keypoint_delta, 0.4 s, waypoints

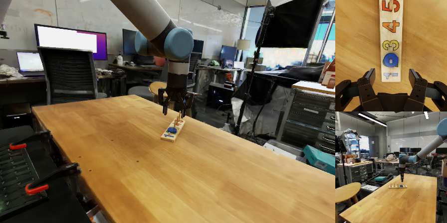R 46 235 672, 1 100 0, 96 0 -30, 60. Camera 330, 3 33 95, 100 -9 0

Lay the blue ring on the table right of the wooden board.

R500562507504500498496500503
